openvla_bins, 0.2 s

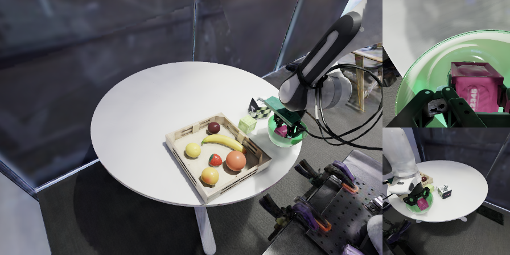R 376 28 798, -2 71 70, -40 -65 65, 48. Camera 613, 2 -71 -70

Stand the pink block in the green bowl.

128 128 128 128 129 129 186
